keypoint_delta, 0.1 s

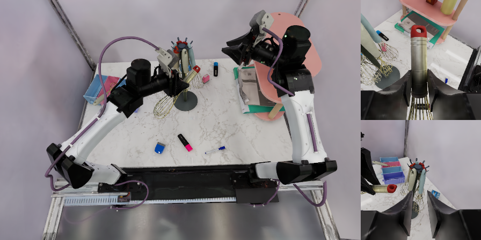R 141 457 520, -82 -1 57, 56 -21 80, 25. L -6 583 477, 82 23 53, 56 -14 -81, 26. Camera 956, -3 88 48, 100 3 0

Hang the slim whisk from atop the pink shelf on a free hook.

R490516532499495498493504493 L486493501470478552496471507
